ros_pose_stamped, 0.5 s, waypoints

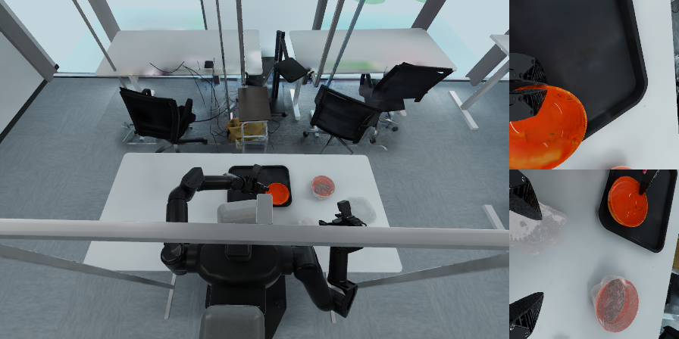R 270 -444 184, 52 22 -83, 37 -93 -2, 92. L 502 -128 59, 33 -51 -79, -48 -81 32, 4. Camera -140 -47 1351, 52 0 -85, 2 -100 1
right_pose: {position: {x: 0.2697, y: -0.4441, z: 0.1840}, orientation: {x: -0.939, y: -0.175, z: -0.288, w: 0.063}}
right_gripper: {position: 0.0924}
left_pose: {position: {x: 0.5023, y: -0.1283, z: 0.0590}, orientation: {x: 0.925, y: -0.204, z: 0.229, w: 0.225}}
left_gripper: {position: 0.0036}

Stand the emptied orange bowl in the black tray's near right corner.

left_pose: {position: {x: 0.5036, y: -0.1282, z: 0.0608}, orientation: {x: 0.924, y: -0.205, z: 0.230, w: 0.226}}
left_gripper: {position: 0.0427}
